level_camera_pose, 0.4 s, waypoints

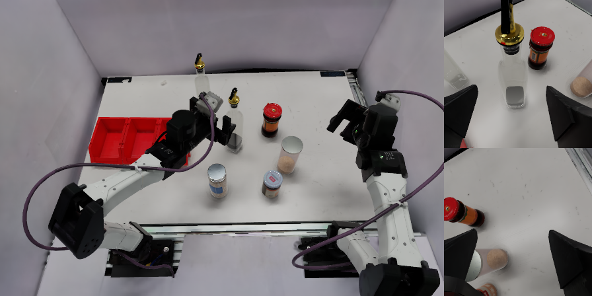R 348 697 502, 16 45 88, 90 29 -31, 86. L -27 706 542, 59 19 78, 79 1 -61, 86. Camera 952, -3 85 52, 100 4 0
R587674375516545588590529469086 L493676386559519578579501439086

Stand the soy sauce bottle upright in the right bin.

L502675396560518578580500439086
